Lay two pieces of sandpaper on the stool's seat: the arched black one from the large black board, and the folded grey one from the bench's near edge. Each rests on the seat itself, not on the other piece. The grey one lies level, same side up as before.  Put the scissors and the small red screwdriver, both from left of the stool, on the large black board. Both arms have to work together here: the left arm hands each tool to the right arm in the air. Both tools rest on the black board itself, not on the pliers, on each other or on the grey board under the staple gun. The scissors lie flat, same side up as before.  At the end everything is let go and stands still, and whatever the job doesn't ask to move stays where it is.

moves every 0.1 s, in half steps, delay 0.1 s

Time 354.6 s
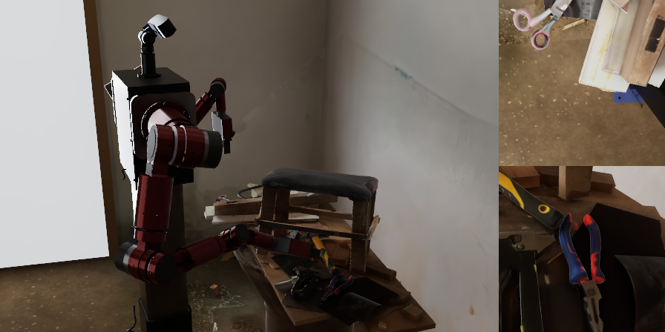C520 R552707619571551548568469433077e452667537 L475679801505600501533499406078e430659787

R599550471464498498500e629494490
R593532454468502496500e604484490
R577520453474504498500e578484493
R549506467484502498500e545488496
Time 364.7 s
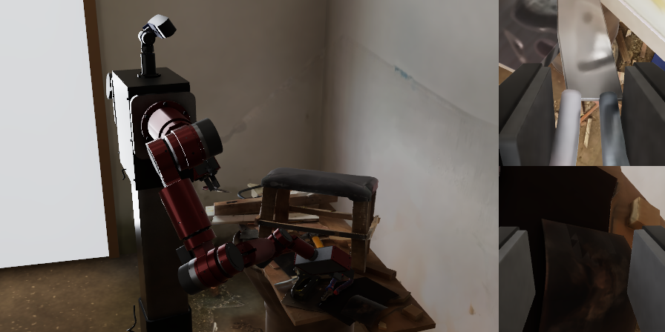C520 R576716607571563531567453442036e487659530 L464729813549577460436501423025e380667797

L500494500
L500492500
L500492500
L500492500
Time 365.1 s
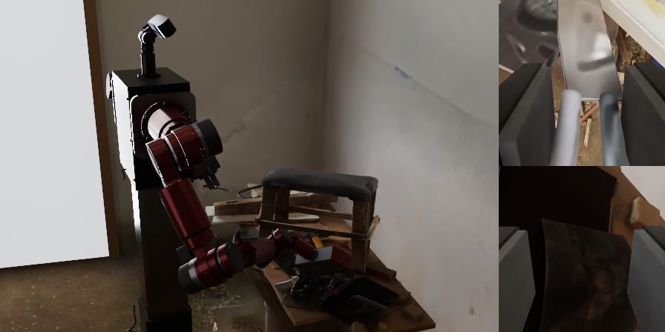C520 R576716607571563531567453442036e487659530 L464727813549577460436501423025e380667797

L499492502
L499494502
L500496500
L498496499
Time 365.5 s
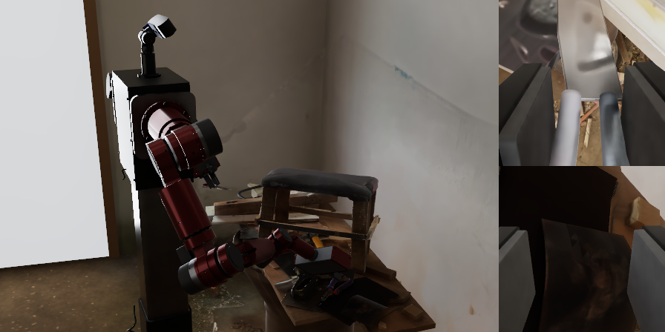C520 R576716607571563531567453442036e487659530 L464726814550577460436501423025e379667797

L498496499
L500496500
L500496500
L500496500
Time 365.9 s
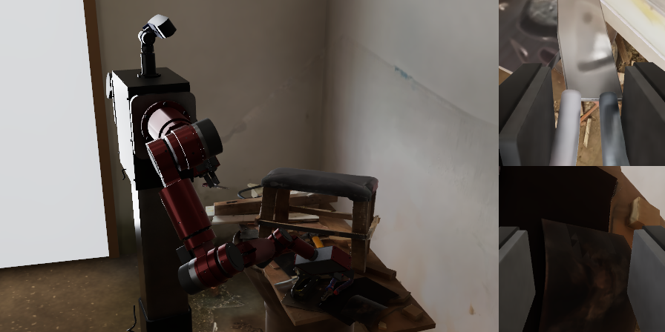C520 R576716607571563531567453442036e487659530 L463725813549577460436501423025e379667797

L500496500
L500496500
L499496502
L499494502
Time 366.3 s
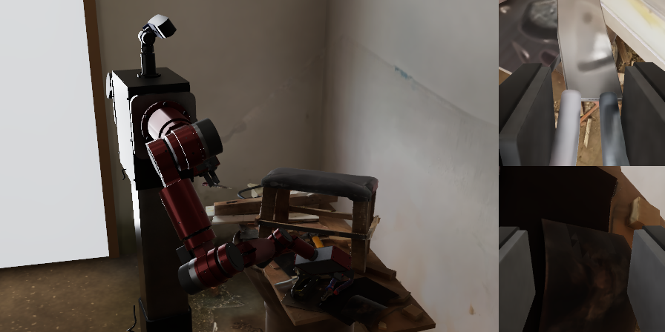C520 R576716607571563531567453442036e487659530 L463724813550577460436501423025e379667797

L500494500
hold
hold
hold
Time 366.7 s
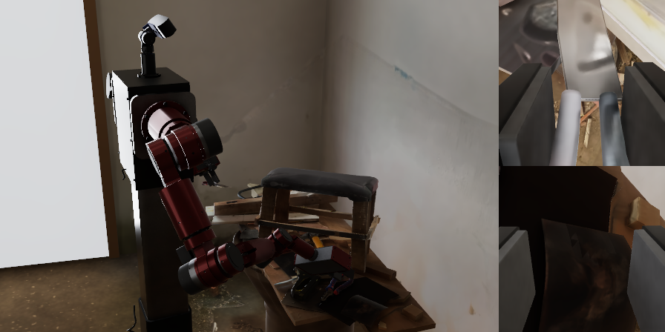C520 R576716607571563531567453442036e487659531 L463724814550577460436501423025e379667798

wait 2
R504510501
R509520502
R508524503
R508524503
R509524502
